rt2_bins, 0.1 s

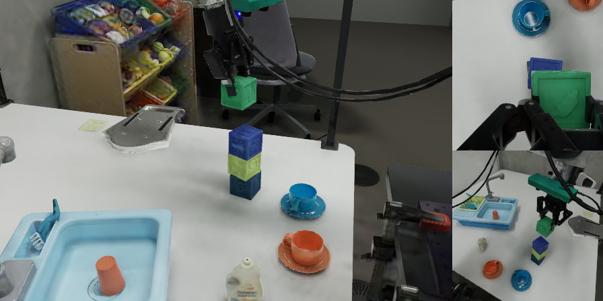R 519 -298 252, -26 11 -96, 35 94 1, 46. Camera 340 492 569, 22 -84 -50, -97 -25 0

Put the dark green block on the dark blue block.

0 127 128 123 128 127 126 241
